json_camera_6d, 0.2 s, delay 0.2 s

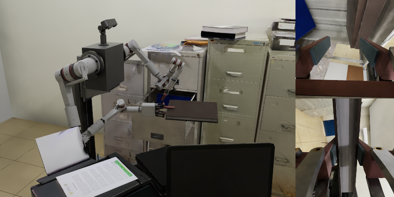R 153 73 1698, 99 1 -11, -4 -90 -44, 28. L 124 -8 2125, -39 73 57, -35 46 -82, 59. Camera 1007, 0 -94 -34
{"right": {"position": [0.153, 0.073, 1.698], "rotation": [0.103, -0.439, 0.893, -0.041, -0.898, -0.437], "gripper": 0.028}, "left": {"position": [0.124, -0.008, 2.125], "rotation": [0.853, 0.516, -0.077, -0.350, 0.456, -0.819], "gripper": 0.059}}

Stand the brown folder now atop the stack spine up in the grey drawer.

{"right": {"position": [0.154, 0.041, 1.712], "rotation": [0.005, -0.447, 0.894, -0.078, -0.892, -0.445], "gripper": 0.000}, "left": {"position": [0.124, -0.008, 2.125], "rotation": [0.853, 0.516, -0.077, -0.350, 0.456, -0.819], "gripper": 0.060}}
